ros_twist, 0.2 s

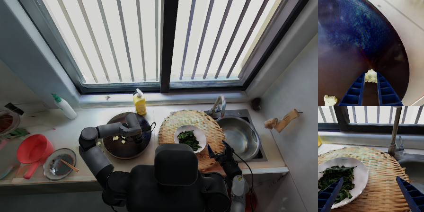R 313 -355 149, 93 24 -28, 25 -97 -1, 102. L 353 189 63, 0 0 -100, -79 -61 0, 21. Camera -99 30 1244, 55 1 -84, 2 -100 1

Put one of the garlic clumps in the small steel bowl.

right_twist: {linear: {x: 0.000, y: 0.000, z: 0.000}, angular: {x: 0.00, y: 0.00, z: 0.00}}
right_gripper: {position: 0.102}
left_twist: {linear: {x: -0.004, y: 0.067, z: 0.128}, angular: {x: 0.00, y: 0.00, z: 0.02}}
left_gripper: {position: 0.019}
